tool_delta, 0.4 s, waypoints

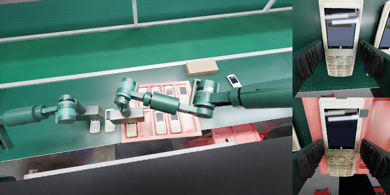R -87 741 180, 0 100 1, 100 0 10, 56. L -297 772 204, 0 100 1, 100 0 7, 55. Base. Head -8 66. Camera 800, 0 91 40, 100 0 0

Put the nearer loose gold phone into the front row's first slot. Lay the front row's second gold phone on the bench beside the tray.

R500499511501500500489 L500500500500500500489 E501499
